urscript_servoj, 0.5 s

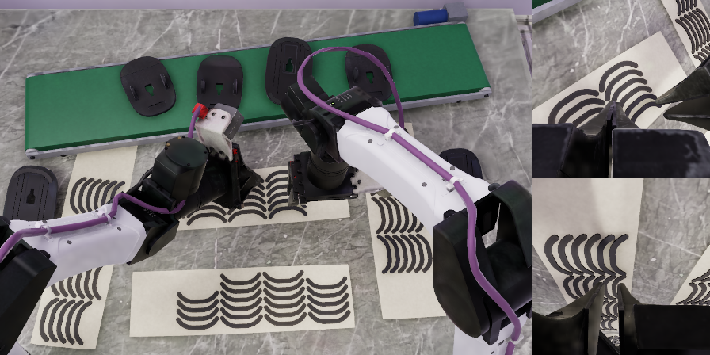R joints 32 116 89 -64 -1 115, 316 -65 56, -2 0 -100, -99 -12 1, 15. L joints -36 102 44 29 8 -25, 345 6 64, 62 -63 -46, -46 -77 43, 0. Camera 2 -5 863, 39 -1 -92, 3 -100 2
servoj([0.5606, 2.0266, 1.5548, -1.1139, -0.0123, 2.0127]) # right
rq_move(212) # right
servoj([-0.6253, 1.7787, 0.7761, 0.5108, 0.1449, -0.4310]) # left
rq_move(255) # left

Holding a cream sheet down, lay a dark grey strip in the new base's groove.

servoj([0.5760, 2.0321, 1.5734, -1.1351, -0.0042, 2.0286]) # right
rq_move(213) # right
